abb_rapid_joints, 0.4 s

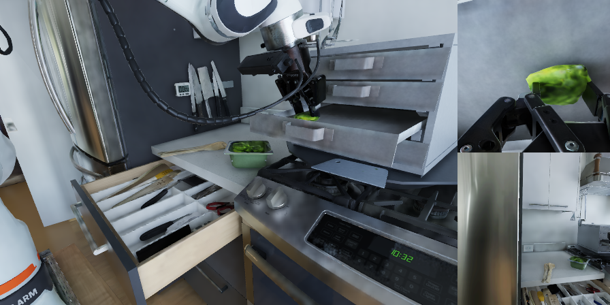R joints -18 -2 -4 -118 2 139 -3, 595 -235 223, 34 -13 -93, 36 93 -1, 50. Camera 60 -500 339, 66 67 -33, 69 -72 -7
MoveAbsJ [-17.8,-1.6,-4.2,-117.9,1.9,139.1,-2.7], vmax, fine, tool0;
g_MoveTo 49.9;

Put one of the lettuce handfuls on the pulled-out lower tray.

MoveAbsJ [-17.7,-2.2,-4.4,-119.1,2.0,140.4,-2.8], vmax, fine, tool0;
g_MoveTo 50.2;
